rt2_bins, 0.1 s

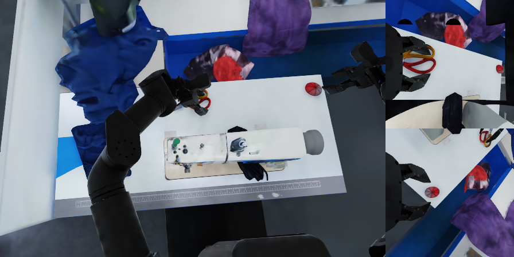R 569 -484 103, 24 24 -94, 70 -71 0, 69. L 553 37 12, 5 -46 -89, -99 -11 0, 67. Camera 240 121 948, 21 -3 -98, -8 -100 1

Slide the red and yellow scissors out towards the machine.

0 128 128 128 128 128 128 89 128 126 128 128 128 128 160
